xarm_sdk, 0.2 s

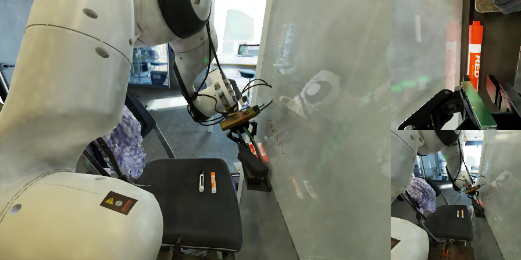R 624 -306 156, 2 -51 -86, -7 86 -51, 24. Camera -119 -180 583, 88 13 -45, 15 -99 1
arm.set_servo_cartesian([624.3, -305.6, 156.2, -149.5, -0.9, -175.8])
arm.set_gripper_position(242)

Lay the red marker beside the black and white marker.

arm.set_servo_cartesian([627.0, -313.0, 144.5, -149.8, -0.2, -176.0])
arm.set_gripper_position(244)
